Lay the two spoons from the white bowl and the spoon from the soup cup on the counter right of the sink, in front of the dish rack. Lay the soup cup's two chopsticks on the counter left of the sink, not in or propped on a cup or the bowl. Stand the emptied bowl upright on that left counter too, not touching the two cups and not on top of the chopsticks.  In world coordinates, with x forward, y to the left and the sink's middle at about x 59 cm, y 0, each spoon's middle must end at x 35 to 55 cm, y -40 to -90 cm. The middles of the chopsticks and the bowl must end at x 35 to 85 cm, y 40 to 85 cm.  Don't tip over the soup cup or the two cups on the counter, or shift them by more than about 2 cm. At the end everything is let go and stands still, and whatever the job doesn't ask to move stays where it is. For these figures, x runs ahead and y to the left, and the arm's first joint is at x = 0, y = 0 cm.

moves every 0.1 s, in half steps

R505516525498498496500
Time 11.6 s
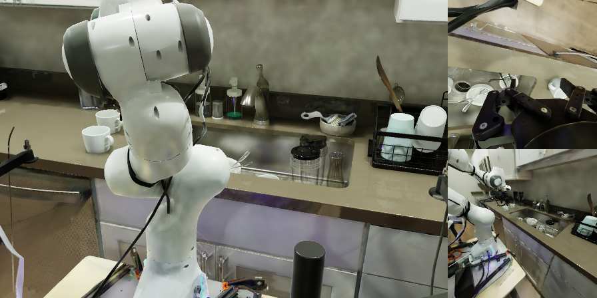C524 R434612545479595525402478499088e466530413

R512530548494494494500
R517544573492492490494
R521552592490490489495
R523554604489488488492
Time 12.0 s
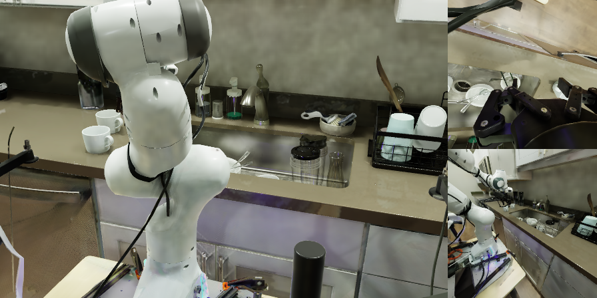C524 R435618551481596521402482497082e465526422

R523556608489488488500
R522554610489488488494
R519554610489488488500
R519554610490488489495
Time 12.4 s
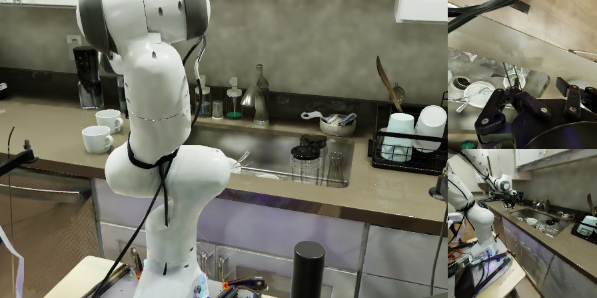C524 R439626563486598514401487494076e464521442

R517552609490488489500
R517554609490488489495
R517552609490488489500
R517554609492488490495
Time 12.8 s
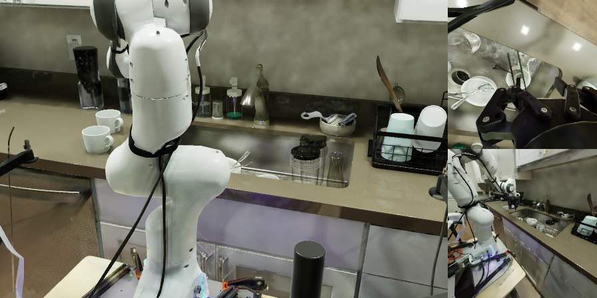C524 R441633575491599509401492489071e464521461

R518554607490488489500
R513538583493492493500
R511534574493494493500
R511528567493494493500
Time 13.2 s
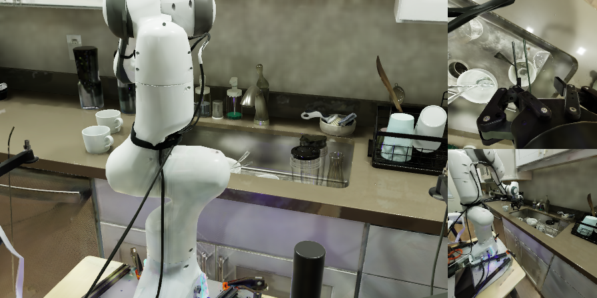C524 R443640586494600505401495484068e466524476

R514524562493494493500
R512516548494498494500
R513514542494498494494
R512512537494498494494
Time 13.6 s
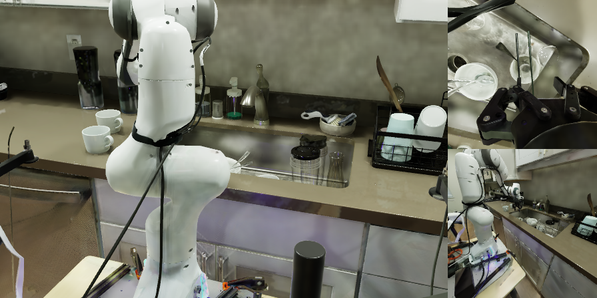C524 R444644592496600504402497481065e466527483

R513510535494500494495
R512510532494500494500
R514510530494500494500
R513508528494500494500
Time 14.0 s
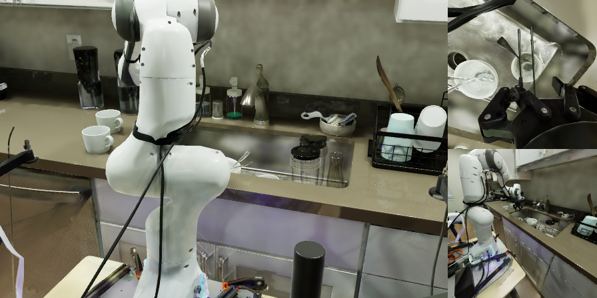C524 R444646595498600502402498480062e466529488

R513508528494500494500
R514506526496502495500
R512504522
R512502515
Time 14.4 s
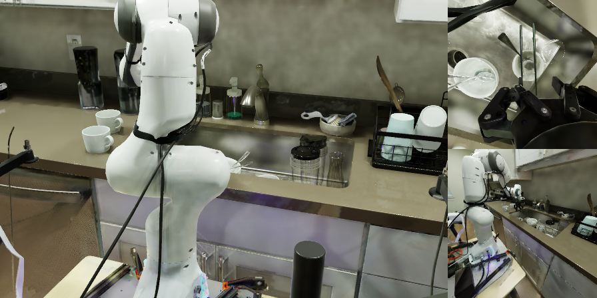C524 R445647598498600501402498479062e467530490

R511498512
R511496509
R511494509
R512496508
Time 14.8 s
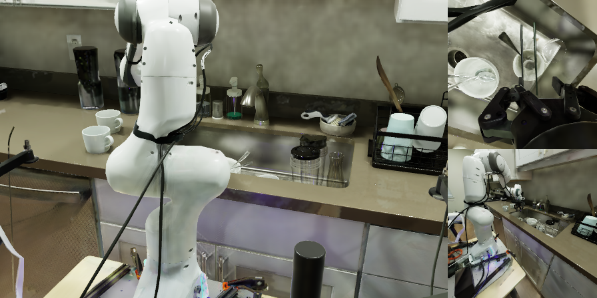C524 R445647598499600501402499480062e467530491

R507496507
R504500505
hold
hold
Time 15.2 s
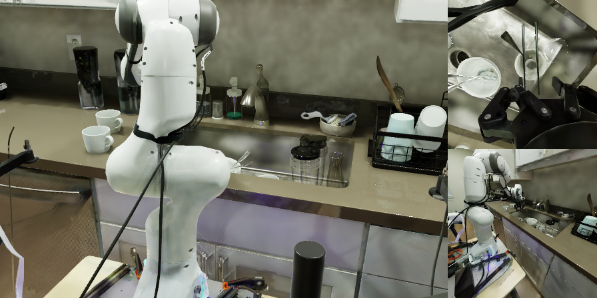C524 R446647599500600500402500480062e467531492

hold
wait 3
R499524497500496500500
R499548497
R498572496500494500500
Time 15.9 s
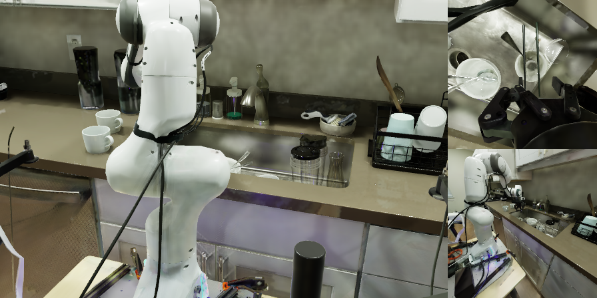C524 R446650598500600499402500480062e467532494

R496588499502492501500
R494594501503490502506
R494594501504490501506
R496586502506492502500
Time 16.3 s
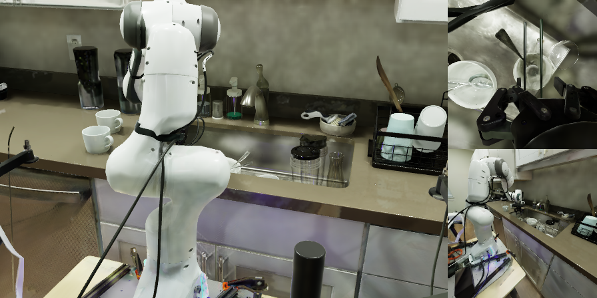C524 R446663598501600497403500477068e467536499

R496574502506494502500
R498560503506496502500
R498540503506496502500
R498532503506498502500
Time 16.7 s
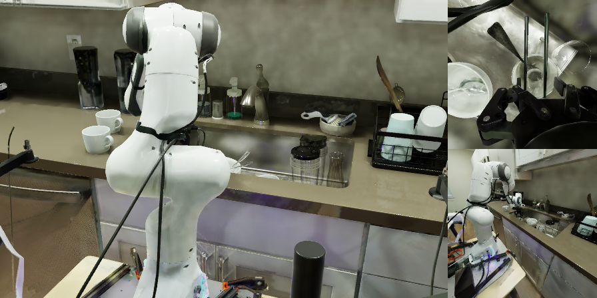C524 R446672598501600497403500476068e467539504

R497526505506498502500
R497524505506498502500
R497524505506498502500
R497522505506498502500
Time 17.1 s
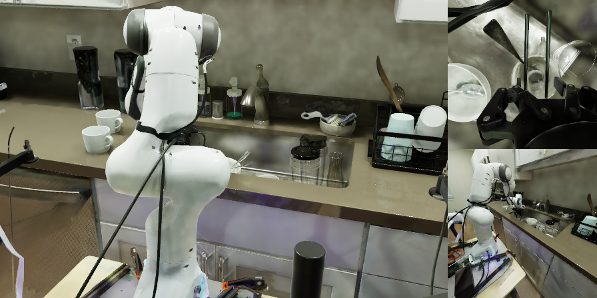C524 R446675598500600496403500476068e467540505

R497522505507498500500
R497522505507498500500
R497522505506498502500
R497516505506500502500
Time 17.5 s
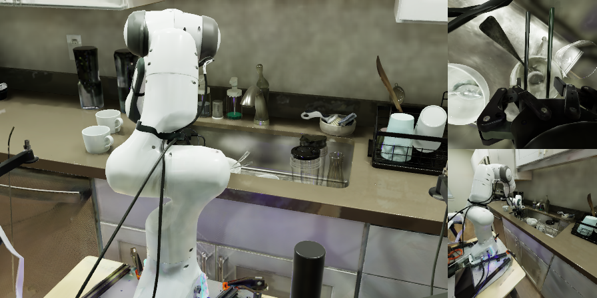C524 R446677598501600497403500475068e467541507

R498512506506500502500
R498506506508500503500
R497504508508500503500
R497502505506500502500
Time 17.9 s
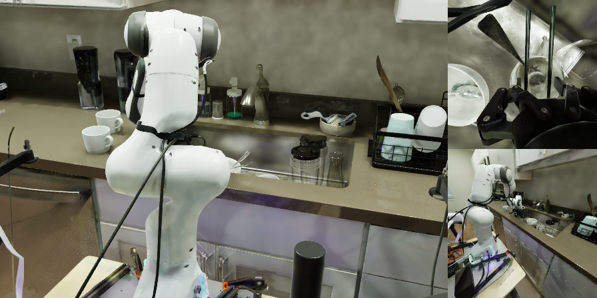C524 R446678598500600497403500475068e467542507

R497502505506500502500
R497504501
R498504499
R498502496
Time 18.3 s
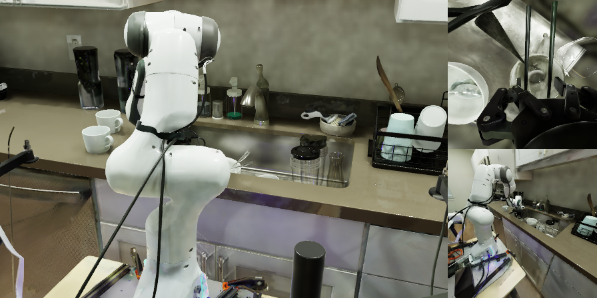C524 R446679599500600499403500475068e467542507

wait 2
R501496498
R501496498
R501496498
R501496498
R501496498
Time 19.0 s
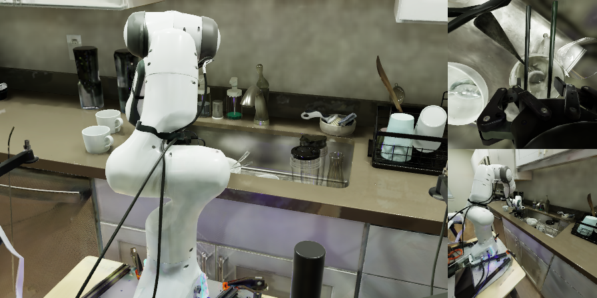C524 R446679598500600500403500475068e467542507

R501496498500500500460
R499496497500500500460
R499496497500500500460
R499498497500500500460
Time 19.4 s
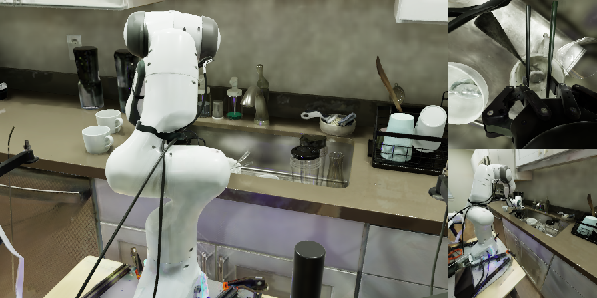C524 R446679599500600500403500475043e467542507

R499498497500500500460
R498500499500500500462
R498500499500500500470
R500500500500500500480
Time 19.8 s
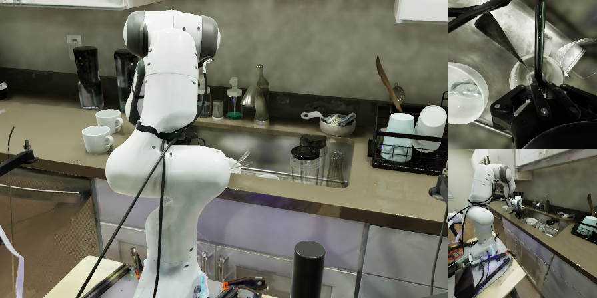C524 R446678598500600500403500475013e467542507

R500500500500500500487
R500500500500500500487
R500500500500500500487
hold
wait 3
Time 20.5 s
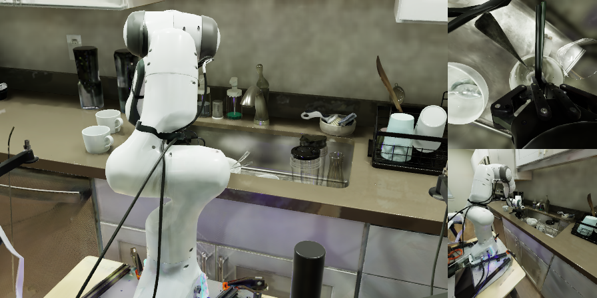C524 R446678598500600500403500475011e467541507

R500500500500500500488
R500500500500500500490
R500500500500500500490
R500500500500500500490
R501474503
R501446506
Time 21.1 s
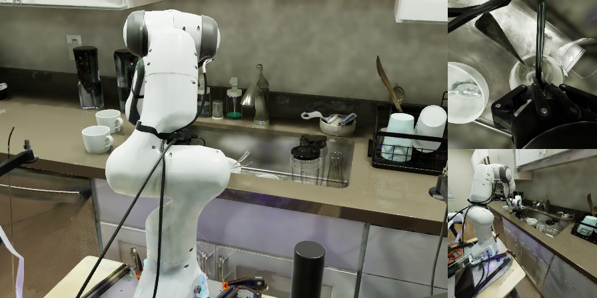C524 R446677599500600500403500475010e467541506

R505406508
R508376505
R509354504
R508346503496496499490
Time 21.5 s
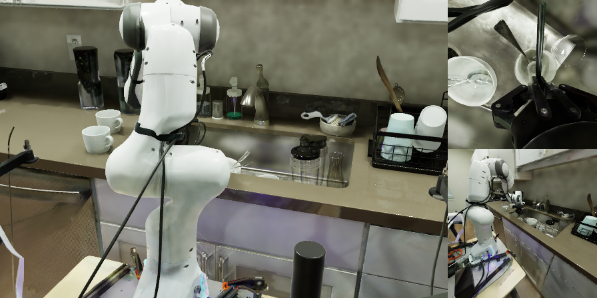C524 R447661601500600502403501477010e467535499

R496356499494494501491
R483370496494492501490
R464398493494488501491
R452418490494484501491
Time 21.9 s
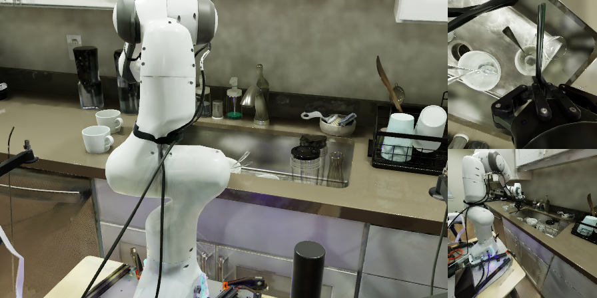C524 R444642600501600503403501475009e466530490

R438434488493480500491
R429442487493478500491
R424446488493478500491
R421446489494478501490
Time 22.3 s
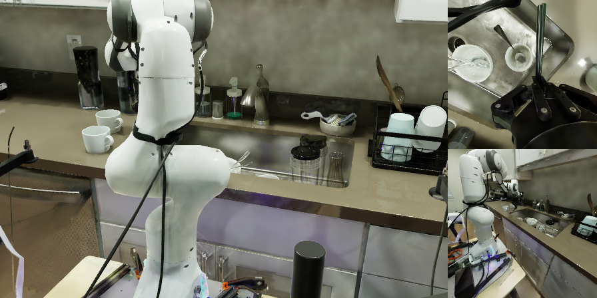C524 R433633598500600502406501467011e464529487

R421450489494478501490
R421454489494480501490
R420460491493478500490
R419466492493478500490
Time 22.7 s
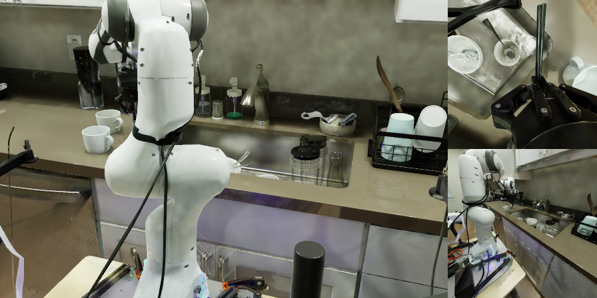C524 R421627596500600502409501458011e461528486

R417474496493476500490
R416482497494476498490
R412492502494476498490
R411500504494476498490
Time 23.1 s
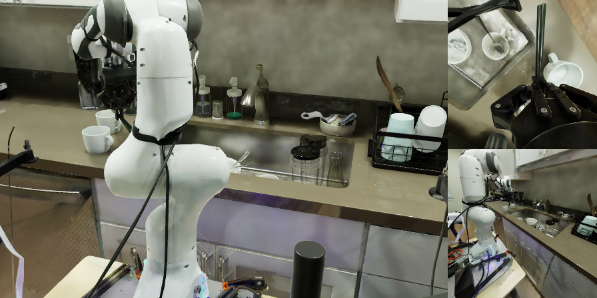C524 R407624593499600502414500450011e459529486

R411504509495476497490
R411506511495476497490
R411506511495476497490
R410506513496476495490
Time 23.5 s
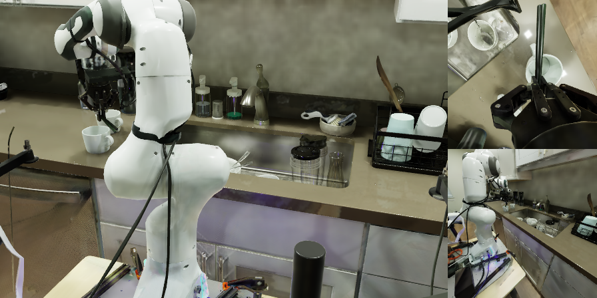C524 R392624591498600502419499441011e455531490

R410504513496476495490
R410504513496476495490
R410504513495476497490
R411504516495476497490
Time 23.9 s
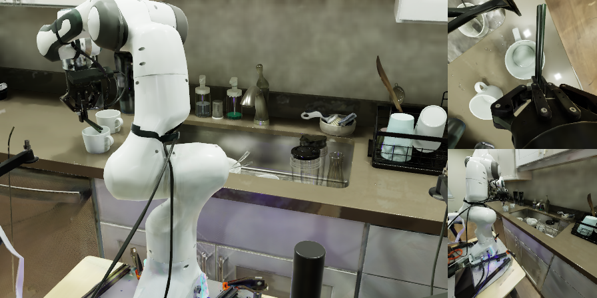C524 R378624590499600501426500433011e450535494

R411506516496476495490
R410506517498476496490
R410506517498476496490
R411506516497478498490
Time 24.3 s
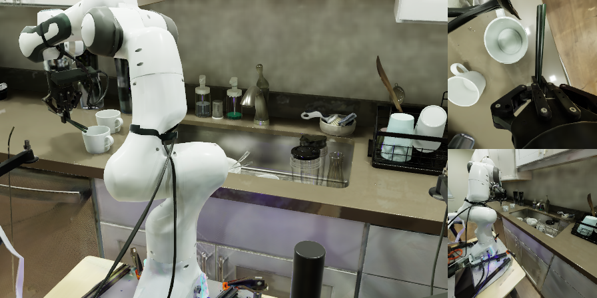C524 R364625588499600502434500425012e444540499

R419508518495478497490
R425512520495478497490
R430520523497478498490
R432526527497480498490
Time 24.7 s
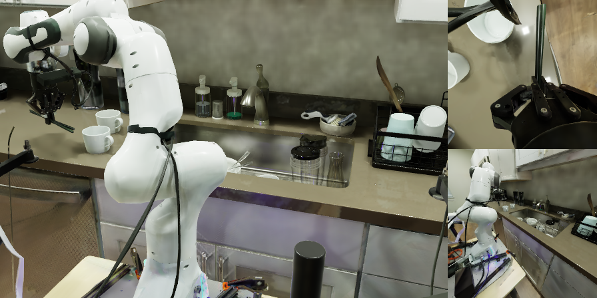C524 R351626587499600501442500419012e438546503

R443546532498484496490
R453564536498488496490
R473556535498492496490
R488560537497494498490
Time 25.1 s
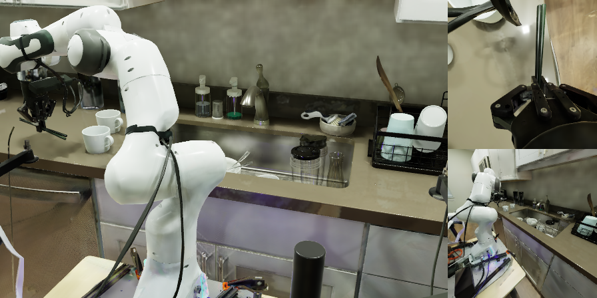C524 R344633588499600500446500416012e432553507

R496556538498494499490
R502552537
R501538534
R501534532
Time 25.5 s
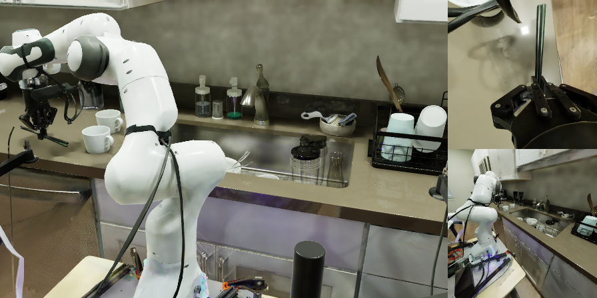C524 R343640589500600498447499415012e431557509

R501530532
R502530530
R503530528
R503530528
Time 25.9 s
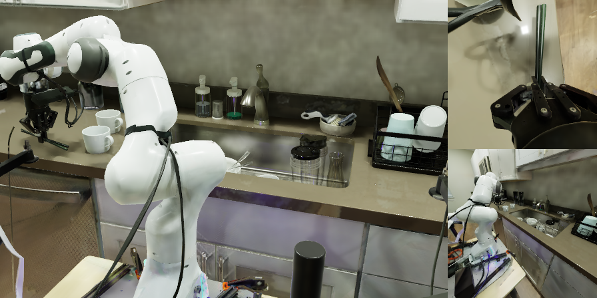C524 R343643590499600498447498415012e431558510

R504530527
R505530525
R505530525
R506524523
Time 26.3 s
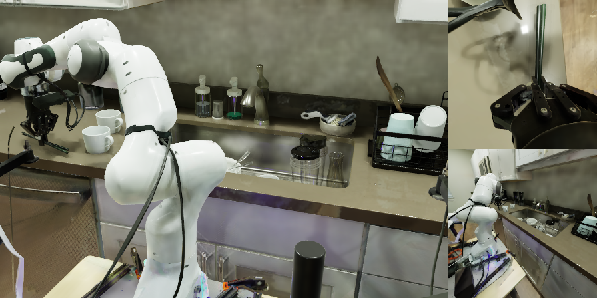C524 R343646590499600498447498415012e430560510

R506518523
R507512522
R507510522
R507510522
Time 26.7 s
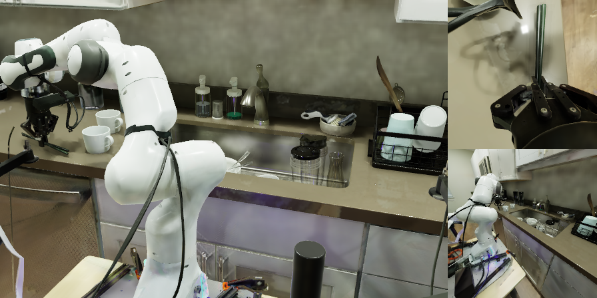C524 R343647591499600498447498415012e430560511

R507510522
R505510518
R503506514
R499502509
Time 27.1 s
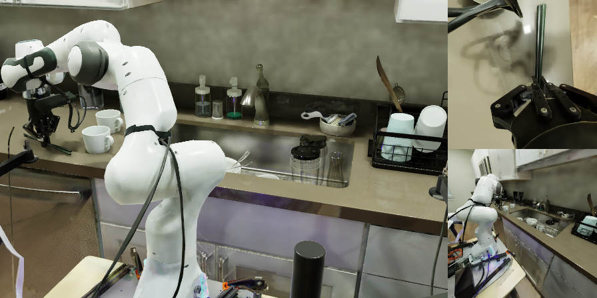C524 R344648592500600500448500415012e430561511

R497498508
R497498505
hold
hold
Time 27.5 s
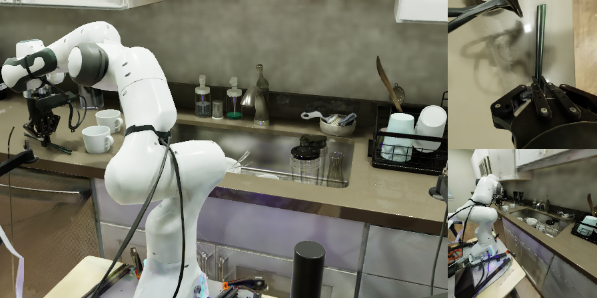C524 R343648593500600500448500415012e430561511

hold
R501498496
R501498496
R501498496
R501498496
R502500497
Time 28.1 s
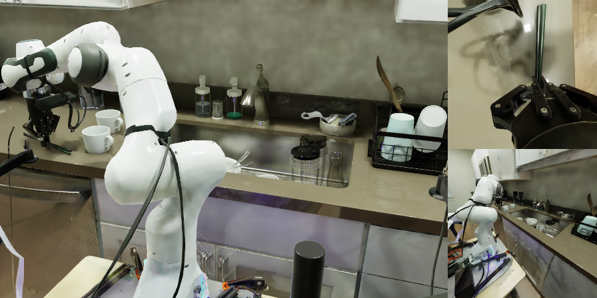C524 R343648593499600500448500415012e430562511

R504500498
R504500498
R504500498
R504500498
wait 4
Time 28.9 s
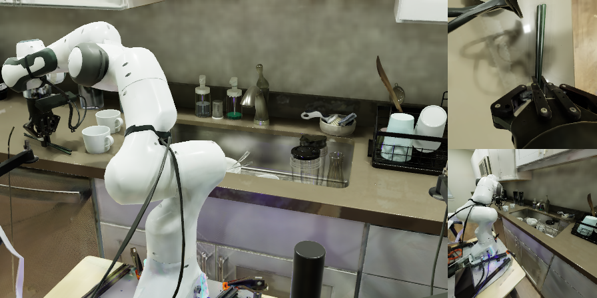C524 R343648593500600500448500415012e430562511

R501498498501500498517
R501498498501500498517
R500498500500500500517
R500498500500500500510
